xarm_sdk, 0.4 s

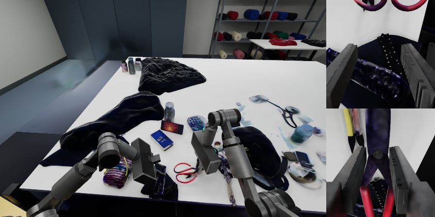R 499 -166 131, -2 2 -100, -97 -24 2, 18. L 468 5 163, 13 -55 -82, -97 -23 0, 33. Base. Camera 140 -1 763, 79 1 -61, 1 -100 0
right.set_servo_cartesian([498.6, -166.4, 130.7, 179.1, 1.5, -76.4])
right.set_gripper_position(168)
left.set_servo_cartesian([468.2, 4.9, 162.7, -180.0, -34.7, -76.6])
left.set_gripper_position(308)
base.move(0.0, 0.0, 0.0)

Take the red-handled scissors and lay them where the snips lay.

right.set_servo_cartesian([492.9, -89.8, 137.3, 180.2, 0.1, -76.6])
right.set_gripper_position(0)
left.set_servo_cartesian([468.1, 4.9, 162.8, -179.9, -34.6, -76.7])
left.set_gripper_position(310)
base.move(0.0, 0.0, 0.3)
